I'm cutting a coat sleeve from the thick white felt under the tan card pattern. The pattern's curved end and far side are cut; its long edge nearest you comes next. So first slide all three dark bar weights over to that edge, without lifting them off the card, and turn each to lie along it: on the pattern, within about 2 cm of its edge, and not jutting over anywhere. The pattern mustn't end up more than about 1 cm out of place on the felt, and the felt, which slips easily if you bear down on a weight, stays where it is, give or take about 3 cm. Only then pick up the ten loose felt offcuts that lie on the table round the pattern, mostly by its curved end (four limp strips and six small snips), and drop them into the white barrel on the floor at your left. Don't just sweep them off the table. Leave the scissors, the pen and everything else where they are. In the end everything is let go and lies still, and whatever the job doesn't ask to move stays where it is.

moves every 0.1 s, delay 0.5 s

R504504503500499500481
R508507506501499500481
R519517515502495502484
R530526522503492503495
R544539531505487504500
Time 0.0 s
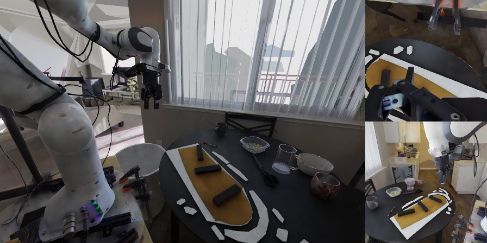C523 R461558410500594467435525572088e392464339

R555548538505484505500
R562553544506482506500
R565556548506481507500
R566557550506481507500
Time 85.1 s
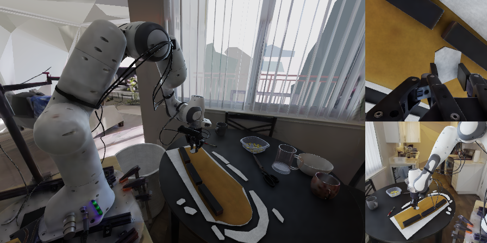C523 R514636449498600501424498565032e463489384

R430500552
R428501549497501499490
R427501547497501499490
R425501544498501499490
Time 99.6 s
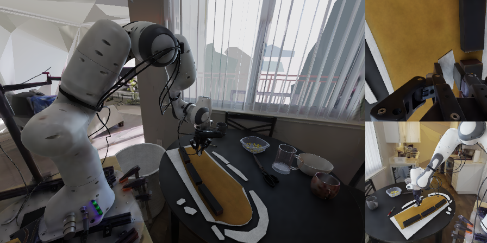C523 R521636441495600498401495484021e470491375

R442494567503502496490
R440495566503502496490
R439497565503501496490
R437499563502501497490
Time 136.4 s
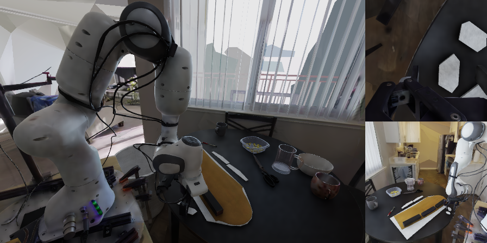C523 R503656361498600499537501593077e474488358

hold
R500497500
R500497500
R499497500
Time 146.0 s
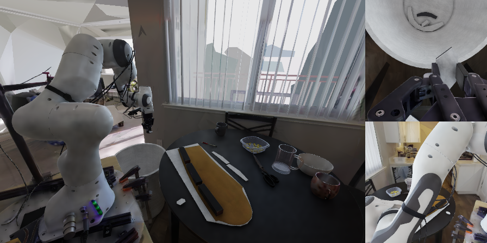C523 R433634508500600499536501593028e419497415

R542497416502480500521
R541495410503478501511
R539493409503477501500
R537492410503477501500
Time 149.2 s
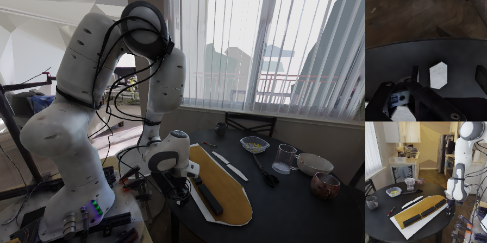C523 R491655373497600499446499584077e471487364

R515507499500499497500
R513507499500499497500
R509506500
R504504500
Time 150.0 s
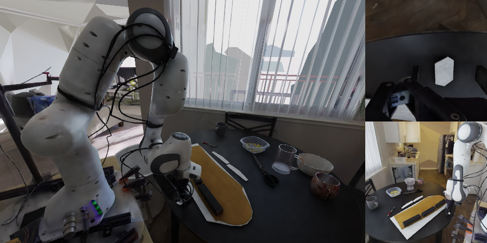C523 R495658373499600499445500583077e473489366

R499497499
R499497500
R499497500
R499497500
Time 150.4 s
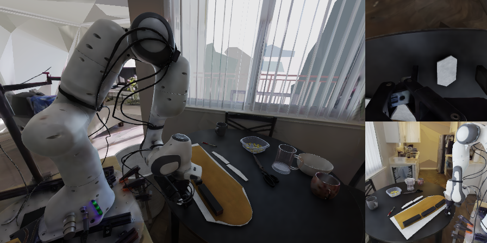C523 R495659373500600499444501583077e474491367

R499497500
R499497500
R499497500
R499497500
R499497500
R498498500
R498499500
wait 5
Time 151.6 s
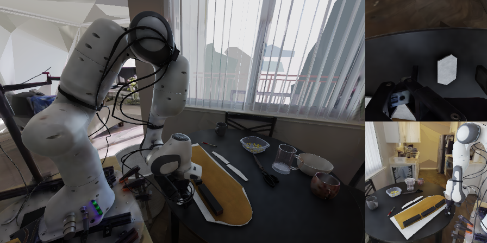C523 R496658373500600499444501583077e474490367

R500500500500500500460
R500500500500500500460
R500500500500500500460
R500500500500500500460
R500500500500500500460
R500500500500500500460
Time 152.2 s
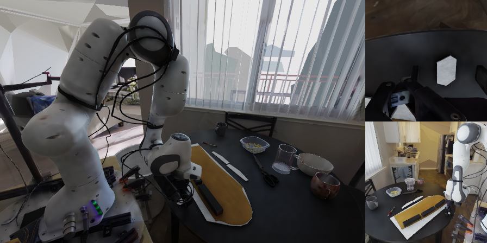C523 R495658373500600499445501583076e473490367

R500501500500500500468
R499501500500500501476
R499501500500500501476
R500501500500500501476
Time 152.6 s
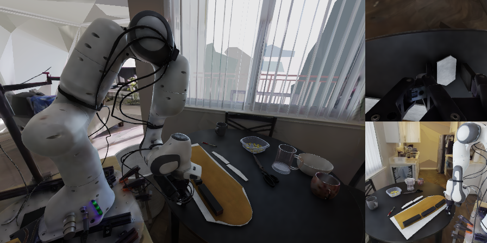C523 R495658373500600499445501583037e473490367

hold
hold
hold
hold
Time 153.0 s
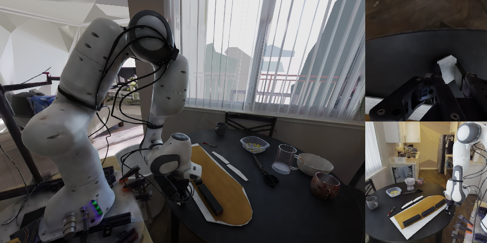C523 R495658372500600499445501583024e473490366

R500493500
R500484500
R500461506
R500439513
R498432537
R495431557
R491447576
R488463587
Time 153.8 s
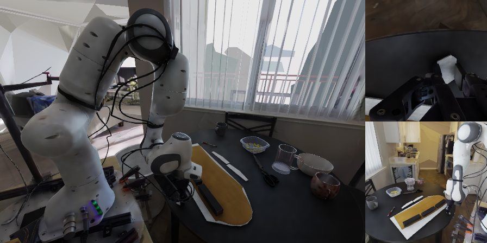C523 R495657373499600499445500584024e471488365

R488481593
R491492596
R495500597
R498505598
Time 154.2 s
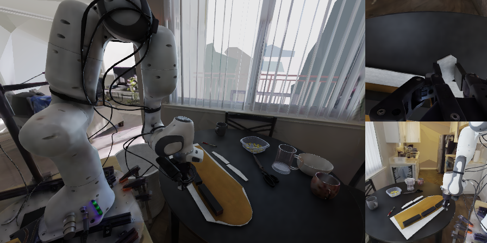C523 R497641384499600500443499582024e459476363

R497509599
R495512600
R489514600
R483515599
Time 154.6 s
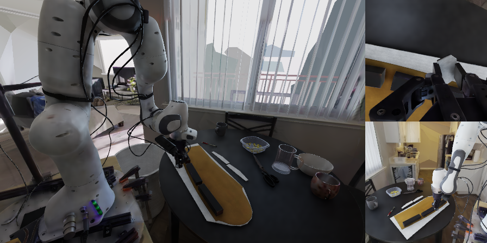C523 R492632411500600499442500582024e449472370

R474515597
R467515595
R457515590
R451515586
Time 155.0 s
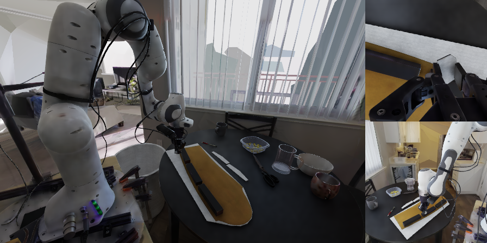C523 R490630439500600500442501582024e448476380

R442515579
R437515574
R431515567
R427515561
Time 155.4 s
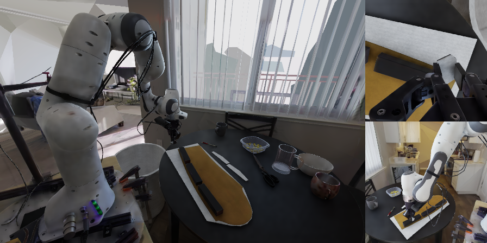C523 R481631466500600500443500582024e447483392

R427515553
R429515548
R445515537
R461515528
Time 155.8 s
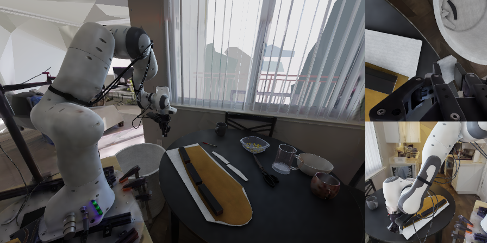C523 R463631488499600500443500582024e441489402

R481515517
R495514511
R501514507
R502513505
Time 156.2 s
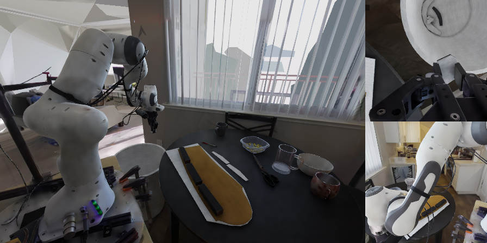C523 R440631503499600500443499582024e433493409

R501513504
R501513504
R501512504
R501509503
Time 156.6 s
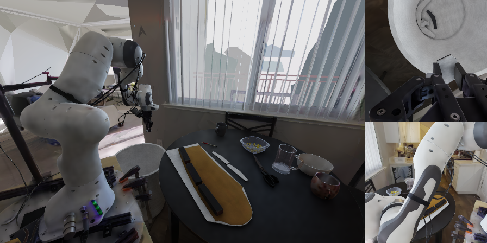C523 R432631507499600500443499582024e429496412

R500505503
R500501502
R500498501
R500497500
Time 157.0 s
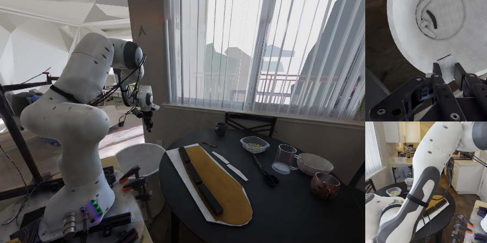C523 R432633508498600499444500583024e430497413

R501497499
R501498498
R501498498
R500498498
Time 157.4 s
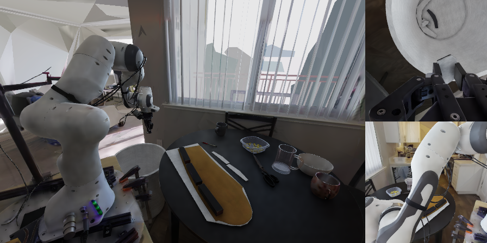C523 R432635509499600499445501583024e430499415

R500498498
R500498498
R500498498
R500498498
R500498498
R499498498
R499499498
R499500498
R499500498
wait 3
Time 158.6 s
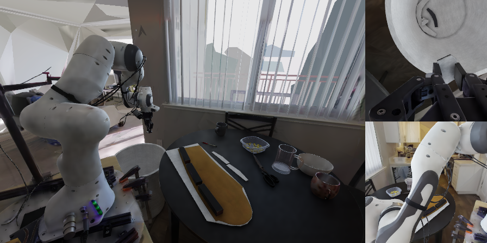C523 R433635509500600499445500583024e429499414

hold
hold
R507500497501498500540
R514500493501497500540
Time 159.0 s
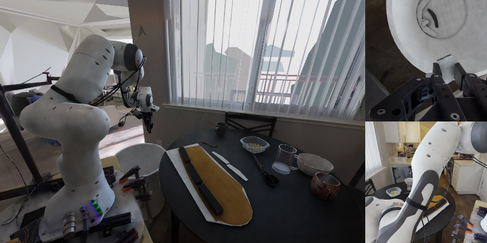C523 R433634508500600499445501583024e429498414

R535501481501490500540
R552500471501484500540
R569500461500479500534
R576499455500475501523
R577498452501473501514
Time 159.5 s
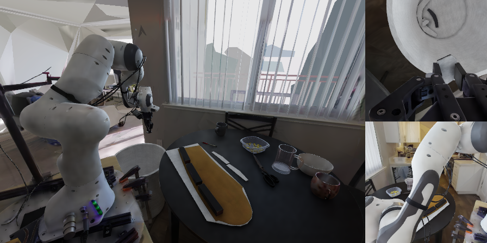C523 R433634508500600499444501583028e430498414

R575498452501472502500
R573498453501471502500
R571498455501471502500
R571498457502471501500
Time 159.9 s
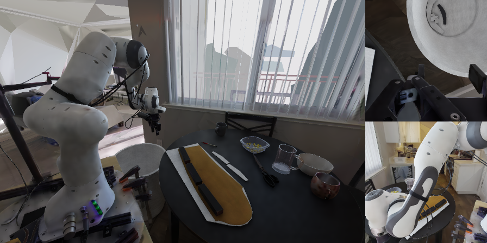C523 R449635500501600499433502574068e436496410

R571498458502471501500
R572498459502470501500
R573498460502470501500
R574499461502471501500
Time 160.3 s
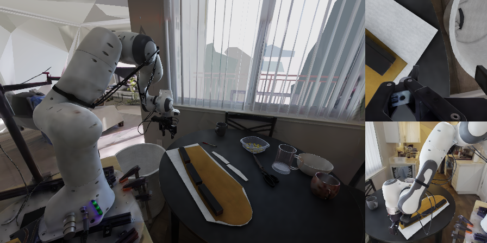C523 R475636484501600498415502553077e448492401

R575500462501471501500
R577502464501471502500
R579504465501471502500
R581506467501471502500
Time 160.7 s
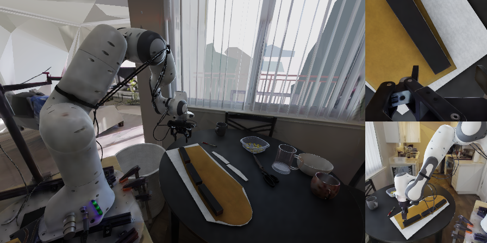C523 R499635469501600499404501527077e459492392

R582508467500471503500
R583510468500472503500
R584510468501472503500
R585514469501477503500
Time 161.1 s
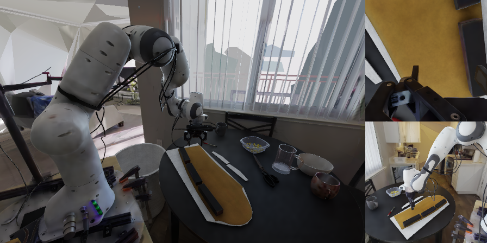C523 R522634453502600499400502498077e468492382

R586518468502482502500
R581529471502489502500
R575539475502494502500
R555549486502497503500
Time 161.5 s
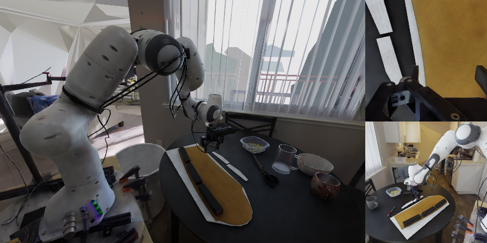C523 R545633438502600499405501469077e477497373

R539555494501498502500
R524552502
R515546505
R512536505
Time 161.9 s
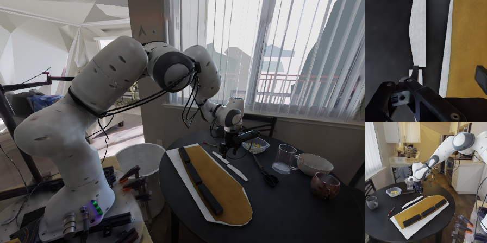C523 R568635425502600499411501454077e485507367

R512528505
R512522503
R511519502
R510517501
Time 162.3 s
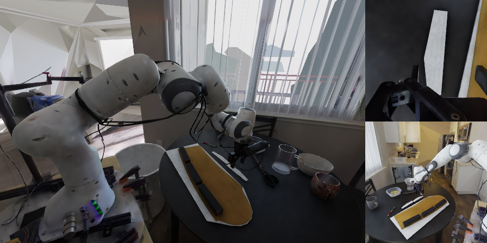C523 R577648421500600500412500452077e490521366

R510517500
R509514500
R509512500
R509511501
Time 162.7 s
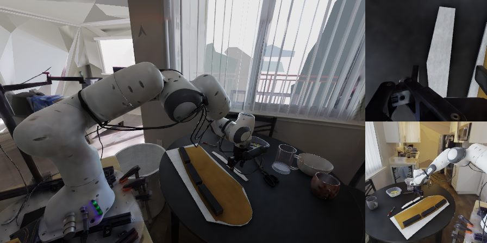C523 R578654422499600500412499452077e492527367

R508510501
R508510501
R508510500
R507509500
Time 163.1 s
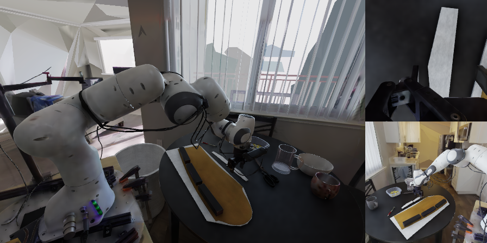C523 R578656422499600500412499452077e492529368

R507505500
R505501501
R503498501
R501497500
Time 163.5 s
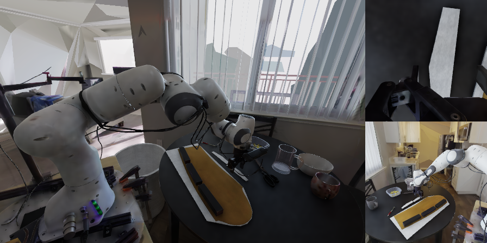C523 R578657422499600500412500452077e492530368

R499497500
R498498499
R497499499
R497499499
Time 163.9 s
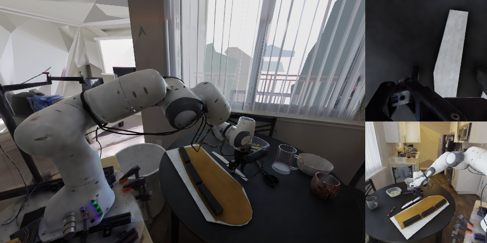C523 R580659422500600500413500451077e492533369

R497499500
R498499500
R498499500
R498499500
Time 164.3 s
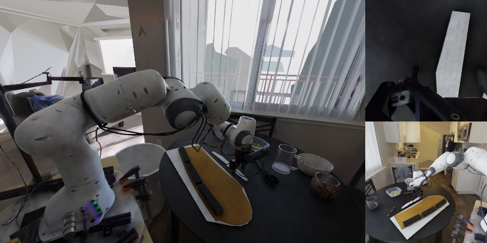C523 R580659422500600500413500451077e492534369

R498499500
R498499500
R498499500
R498499500
R498499499
R498499499
R499498499
R500498499
R500498499
R500498499
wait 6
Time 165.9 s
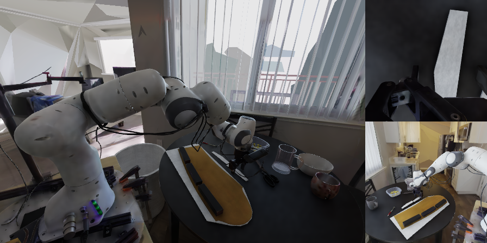C523 R580659422500600500413500451077e492533369

hold
R501500501501500500460
R501500501501500500460
R501500501500500500460
R501500501500500500460
R501500502500500500460
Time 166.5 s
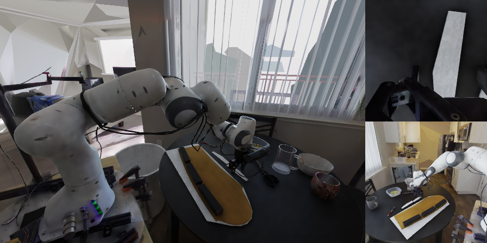C523 R580659422499600500413499451077e492533369

R501500502500500500460
R500501501500500500467
R500501501500500500467
R500501501500500500467
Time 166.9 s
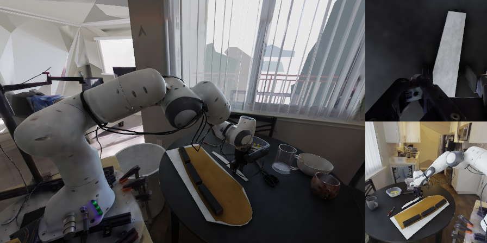C523 R580659422499600500413499451048e492533369

hold
hold
hold
hold
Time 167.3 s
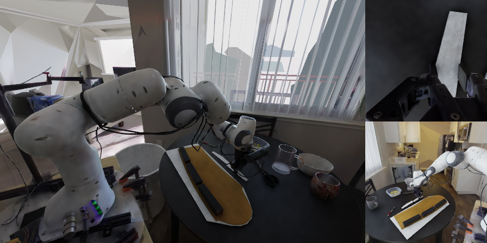C523 R580658422499600500413500451033e492533369

R500493501
R500484501
R500460500
R500437499
R481424506
R461420513
R435437524498501502490
R417456531497502502490
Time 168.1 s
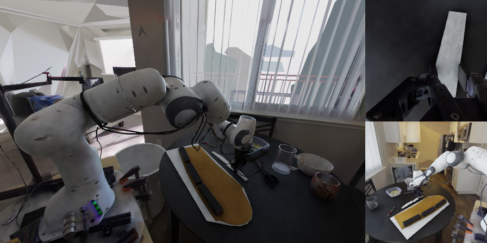C523 R580657423500600501413500451033e492531369

R407476535497502502490
R407488537498502501490
R410494538
R414495537499502499490
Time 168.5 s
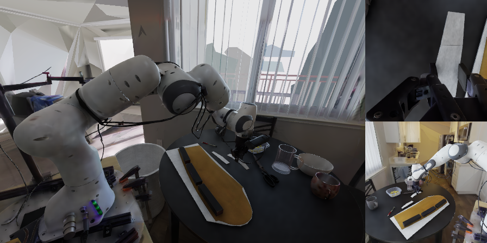C523 R579638429501600503413503450033e489519368

R417494537499503498490
R419493538499503497490
R421492538499502497490
R422492539499502497490
